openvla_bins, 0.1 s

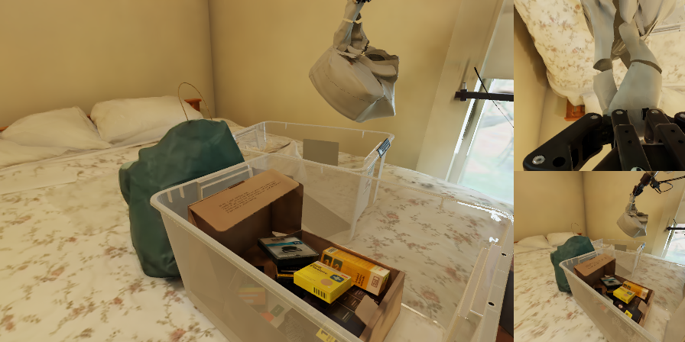R 305 -515 859, -45 50 74, -73 27 -63, 14. Camera 445, 0 -91 -41

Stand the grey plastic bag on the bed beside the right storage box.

128 128 128 128 128 128 1
